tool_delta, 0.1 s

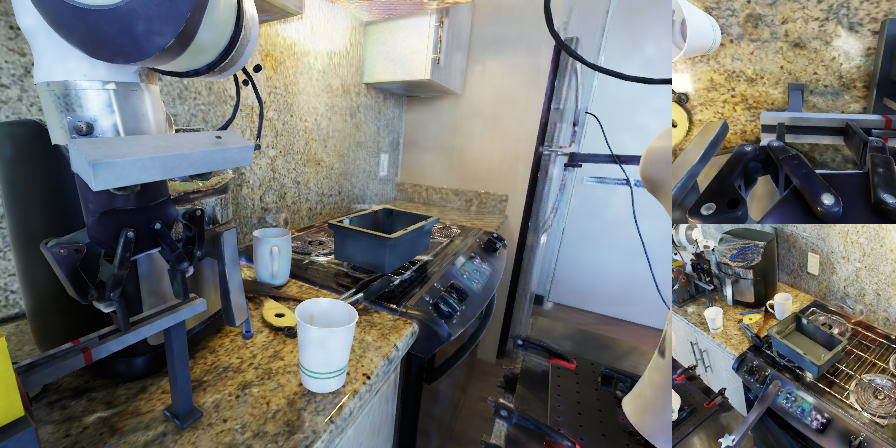R -190 181 317, 6 100 6, -56 8 -82, 56. Camera 319, 1 25 97, 100 -3 0

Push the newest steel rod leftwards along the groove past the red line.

R499509502499498499499
